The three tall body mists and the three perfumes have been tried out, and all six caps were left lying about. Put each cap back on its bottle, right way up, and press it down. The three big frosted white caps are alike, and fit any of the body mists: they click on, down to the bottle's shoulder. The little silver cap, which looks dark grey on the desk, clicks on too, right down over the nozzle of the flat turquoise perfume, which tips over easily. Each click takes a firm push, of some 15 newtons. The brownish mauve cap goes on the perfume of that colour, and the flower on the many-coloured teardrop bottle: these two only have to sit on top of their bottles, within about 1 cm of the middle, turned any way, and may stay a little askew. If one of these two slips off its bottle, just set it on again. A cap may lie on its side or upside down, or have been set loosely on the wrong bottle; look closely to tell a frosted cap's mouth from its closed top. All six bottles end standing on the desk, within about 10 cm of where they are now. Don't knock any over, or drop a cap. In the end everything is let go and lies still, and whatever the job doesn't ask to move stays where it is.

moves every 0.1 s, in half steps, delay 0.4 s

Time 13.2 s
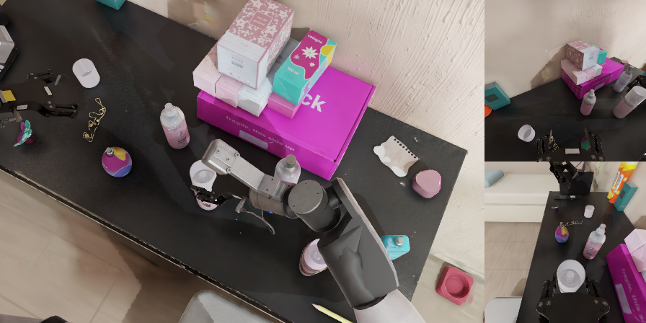C569 R481720326428558538546499589049e571706238 L420702364567559545555500417070e378682255

R510530499494504496490
R512534498494504494490e512494498
R513540495492504494490e512494498
R516540497492502494490
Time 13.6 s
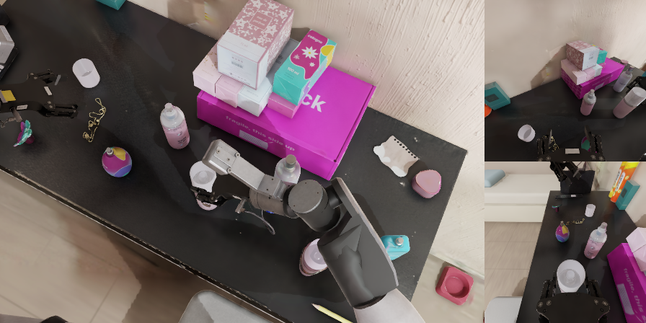C569 R481720327427558537546500589049e571706238 L420702364567559545555500417070e378682255

R518544496492502494490
R520550495491504492490
R500500500500500500490
hold
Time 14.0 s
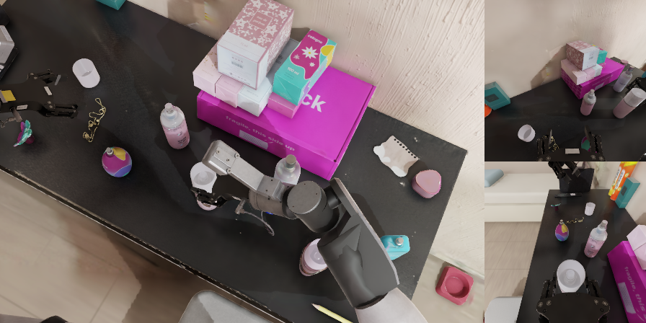C569 R481722327428558537546501589049e572706238 L420702364567559545555500417070e378682255

R502504499
R502504499
R502498499
R502492499
R501492502
R501494502
R498494501
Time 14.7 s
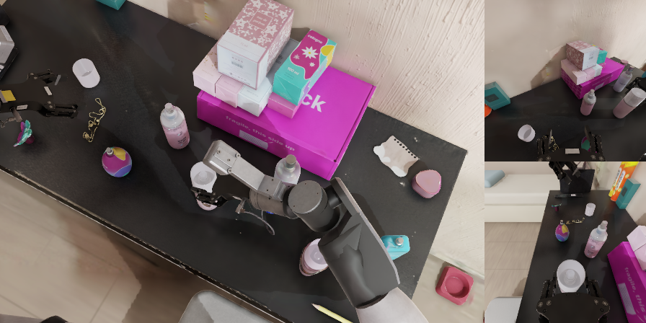C569 R481721327427558537546501589049e572705238 L420702364567559545555500417070e378682255

R498494501
R498494501
R498494501
R498496501
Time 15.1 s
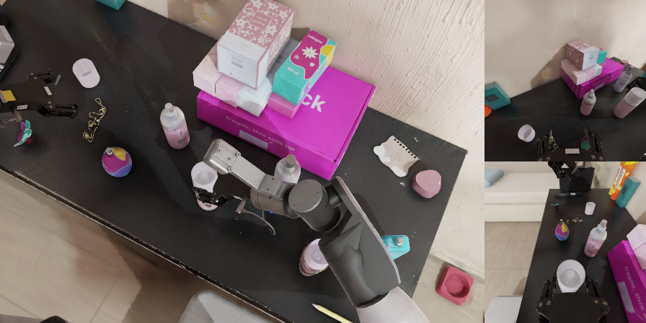C569 R481721327428559537546501589049e573705239 L420702364567559545555500417070e378682255

R498496501
R498496501
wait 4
R500504500500500500523
R500508500500500500523
R515490493500500500520
R530472483499500498505
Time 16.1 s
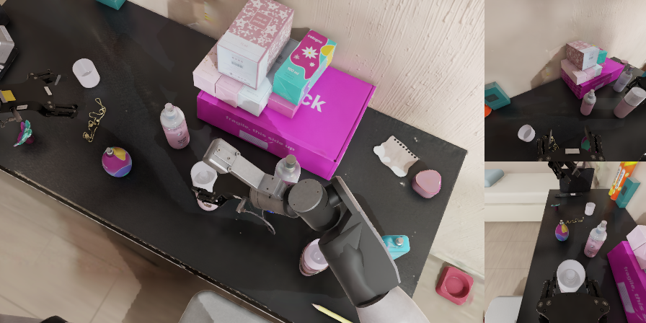C569 R481721327428559537546501589049e573705239 L420702364567559545555500417070e378682255

R560454484498502494500
R578446488495502491500
R585460503495502485500
R581474515494502483500
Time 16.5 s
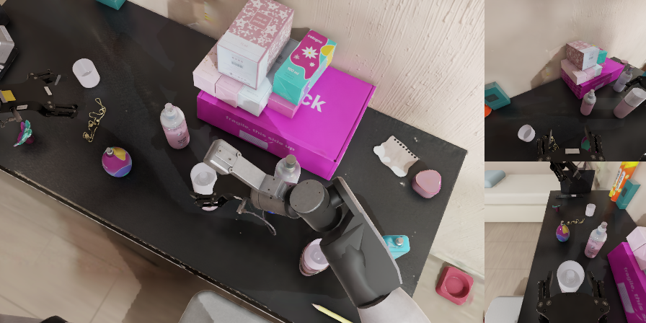C569 R483718325427558537546501589070e575703238 L420702364567559545555500417070e378682255

R571486516495502485500
R573492517492502484500
R578496518491502480500e536428513
R573494522492504482500
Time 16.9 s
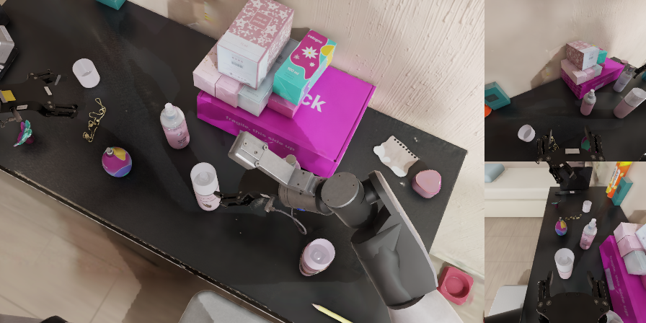C569 R497709324432565534545501589070e583695239 L420702364567559545555500417070e378682255

R570494520494502483500
R563498519494502487500
R559500518494504487500
R549500515496504489500
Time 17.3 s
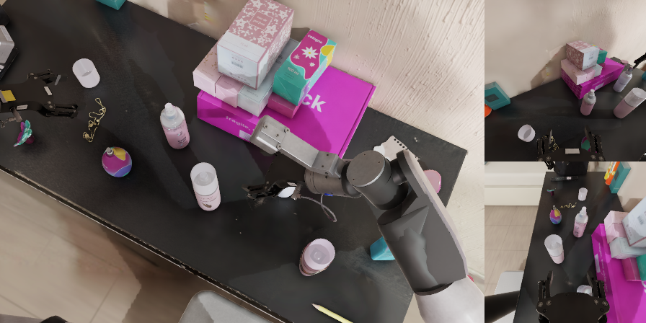C569 R510706326439574530545501589070e589684241 L420702364567559545555500417070e378682255

R535500509497502492500
R530502509e514466497
R528504507499502496500e513466495
R535504509498504494500
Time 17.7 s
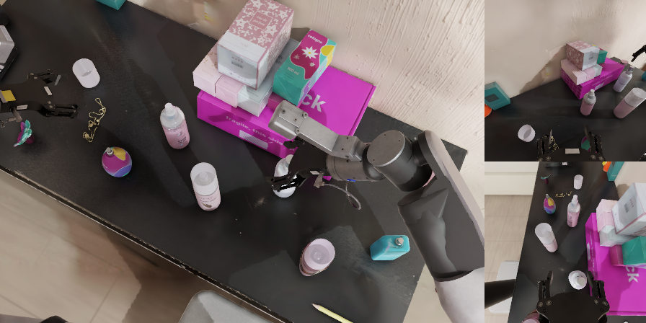C569 R519705329445579528545500589070e592675243 L420702364567559545555500417070e378682255

R525504506
R523504505497502497500
R523504505
R523502507
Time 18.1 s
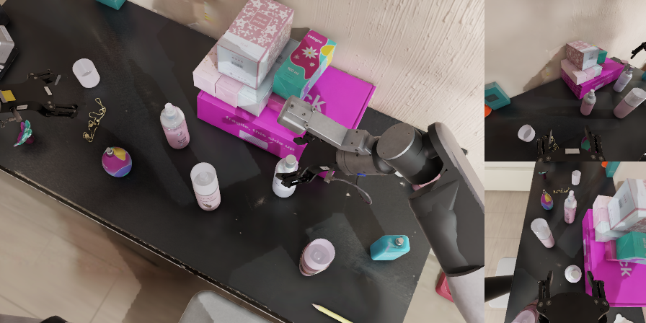C569 R523704330447580527545500589070e594670243 L420702364567559545555500417070e378682255

R520504504499502496500e508474497
R516506503e508476497
R514506504
R510506503
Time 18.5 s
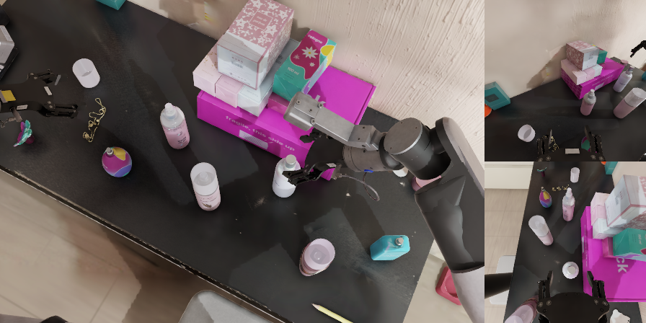C569 R526704331447581527545500589070e594667243 L420702364567559545555500417070e378682255

R509506501
R509506501
R506504500
hold
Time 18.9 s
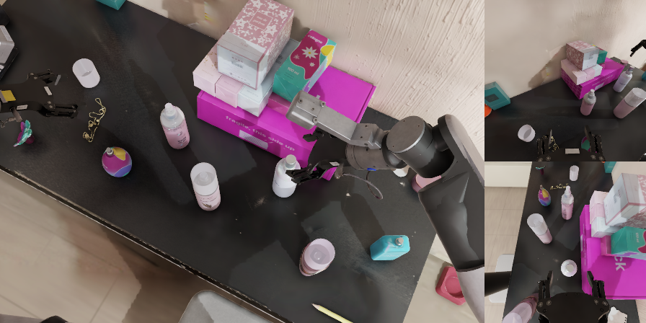C569 R527704331449582527545499589070e595665242 L420702364567559545555500417070e378682255

hold
hold
hold
R495516504500500500476
